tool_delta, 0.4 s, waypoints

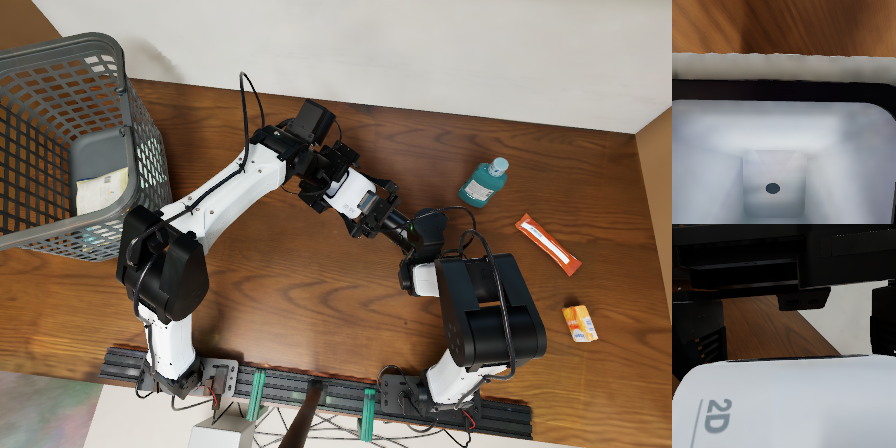R 39 649 317, -75 6 66, 58 -43 70, 88. L 20 666 348, 52 84 13, 56 -46 69, 96. Camera 800, 1 93 36, 100 -1 0

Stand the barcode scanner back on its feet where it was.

R500500500500500500482 L503497501501502501501
